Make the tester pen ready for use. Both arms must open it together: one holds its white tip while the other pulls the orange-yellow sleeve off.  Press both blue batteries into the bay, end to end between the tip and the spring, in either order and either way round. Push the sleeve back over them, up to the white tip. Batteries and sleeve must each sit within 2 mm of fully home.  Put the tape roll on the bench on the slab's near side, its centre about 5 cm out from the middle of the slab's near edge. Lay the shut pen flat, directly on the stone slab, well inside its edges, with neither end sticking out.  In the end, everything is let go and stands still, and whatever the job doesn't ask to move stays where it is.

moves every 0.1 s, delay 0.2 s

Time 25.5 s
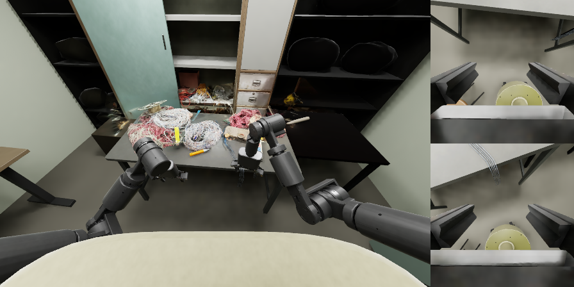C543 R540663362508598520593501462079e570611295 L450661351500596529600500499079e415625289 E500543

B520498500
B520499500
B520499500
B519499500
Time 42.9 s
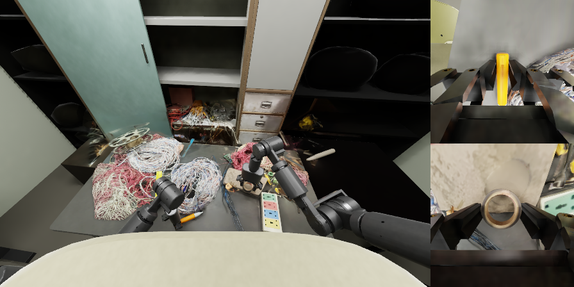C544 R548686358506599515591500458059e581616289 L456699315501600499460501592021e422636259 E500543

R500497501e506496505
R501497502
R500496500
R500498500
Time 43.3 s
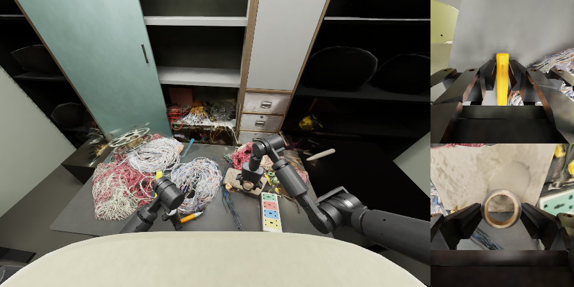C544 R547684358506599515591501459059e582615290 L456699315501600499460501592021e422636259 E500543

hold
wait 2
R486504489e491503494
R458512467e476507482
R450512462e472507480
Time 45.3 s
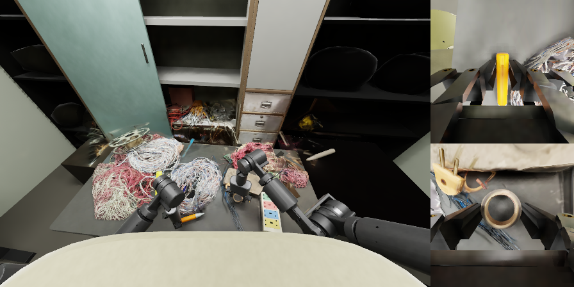C544 R533696347506599515591500458059e576619283 L457697316501600499474501597021e420635262 E500543

R500508500 L499500502500517500500e480498515
R500508500 L500500502500517500500e477497517
R500504500500500500519 L499500501500510500500
R500501500500500500519e503498503
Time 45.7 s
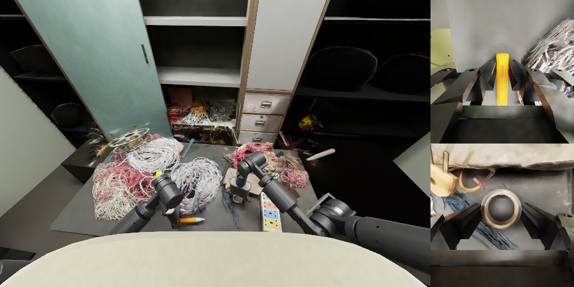C544 R533700347506599515591501458059e576619284 L457697316501600499499501600021e416635266 E500543

R500500500500500500515e503498504
R501500501500500500505
hold
hold
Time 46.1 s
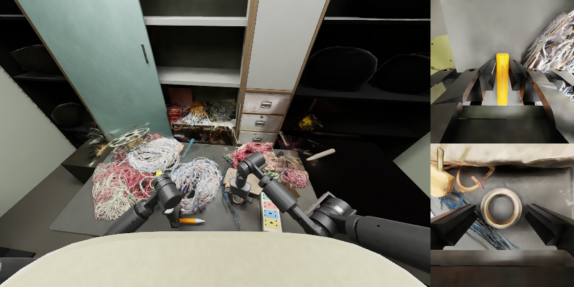C544 R533700347506599515591500458076e577619284 L457697317501600499501501600021e413634268 E500543

hold
R499494500
R498488500 L500501500
R498486500
R498486501 Le492499506
R498486501500500500495 L500501500e491498506
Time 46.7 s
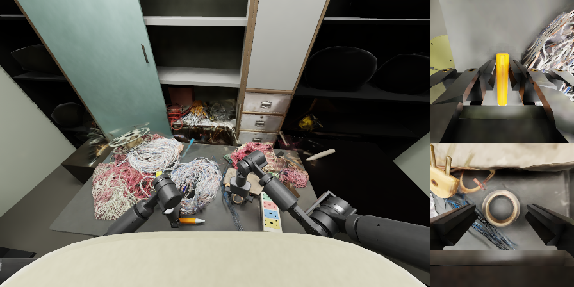C544 R533697347507599515591500458076e577618285 L457697317501600499501501600021e413634268 E500543

R499486501500500500495 L499502500
R499487500500500500495e505494508 L500502499
R499488500500500500494e505494508
R501493501
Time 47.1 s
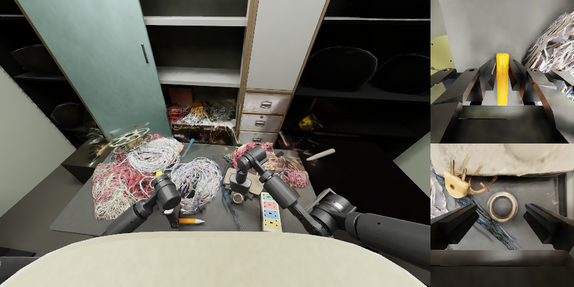C544 R532691347506599515591501458070e577617286 L456698316501600499501501600021e411634269 E500543

R501494500500500500495 L500501500
R500492500500500500490
R499491500500500500490 L500501499
R500492500500500500490
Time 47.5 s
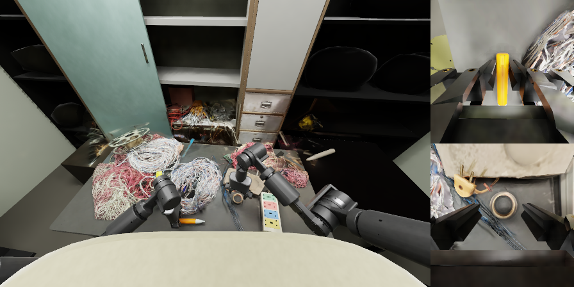C544 R532687347506599515591500459063e578615288 L457698316501600499501501600021e411634269 E500543

R500493500500500500495 L500501500
R500494500e505495507
R500495500e505495507
R501495501500500500490 L500501499
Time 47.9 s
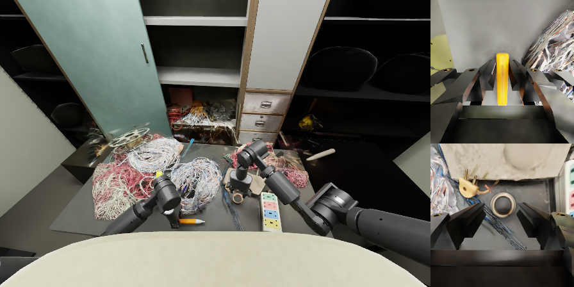C544 R532684347506599515591501458051e578614289 L457698316501600499501501600021e411634269 E500543

R501496500500500500495
R500496500500500500490
R500496500500500500493 L500501500
R500496500500500500495
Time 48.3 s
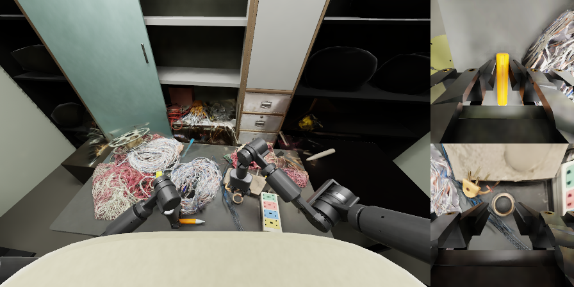C544 R532683347506599515591500459041e579613291 L457698316501600499501501600021e411634269 E500543

R500497500
R500497500
R500497500e504495506
R500496500e504495506
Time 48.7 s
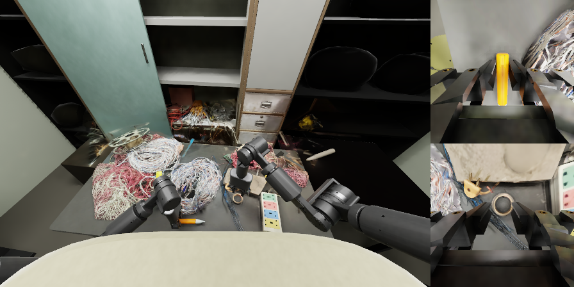C544 R532681347506599515591500459034e579613291 L457698316501600499501501600021e411634269 E500543

R500496501
R500497500 L500501500
R500497500
R500496500
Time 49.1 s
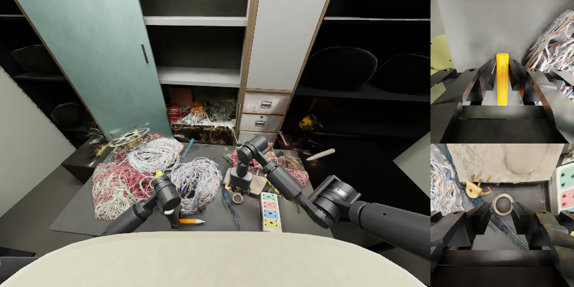C544 R532680347506599515591500459034e580612292 L457698316501600499501501600021e411634269 E500543

R500497500
hold
hold
hold
